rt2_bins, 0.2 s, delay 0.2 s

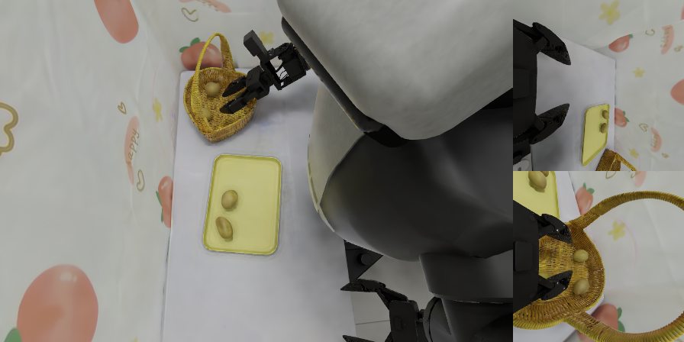R 267 -354 79, 83 5 -55, -14 -94 -30, 69. L 27 263 115, 80 -12 -58, -14 -99 1, 92. Camera 207 134 808, -3 -32 -95, -99 10 0

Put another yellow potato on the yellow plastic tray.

0 143 131 118 126 128 136 62 128 128 128 128 128 128 0
